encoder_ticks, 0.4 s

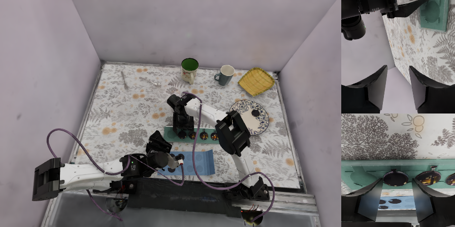R joints 43 129 101 -62 0 44, 277 -8 18, 1 -2 -100, -1 -100 2, 52. L joints -75 57 27 -10 -44 59, 200 113 144, 82 -33 -46, -43 18 -89, 41. Camera -100 44 937, 47 2 -88, 4 -100 0
2543,3520,3196,1343,2051,2553,52,1200,2695,2350,1932,1545,2723,41

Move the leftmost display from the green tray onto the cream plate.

2543,3521,3197,1342,2050,2553,46,1200,2695,2350,1932,1545,2723,41
